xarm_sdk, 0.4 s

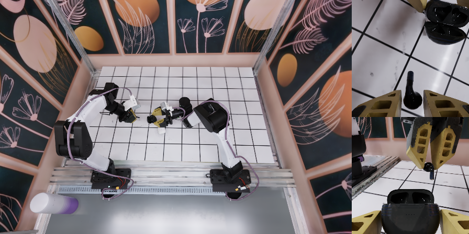R 281 87 105, -28 96 0, 96 28 -1, 50. L 281 195 122, 4 -54 -84, -90 -39 20, 15. Camera -186 -53 947, 49 2 -87, 1 -100 -2
right.set_servo_cartesian([281.5, 86.9, 105.5, -100.0, -89.3, 26.1])
right.set_gripper_position(453)
left.set_servo_cartesian([280.6, 194.5, 122.1, 166.4, -29.9, -59.4])
left.set_gripper_position(137)

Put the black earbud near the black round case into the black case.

right.set_gripper_position(337)
left.set_servo_cartesian([245.8, 167.0, 163.8, 161.4, -19.8, -40.1])
left.set_gripper_position(103)
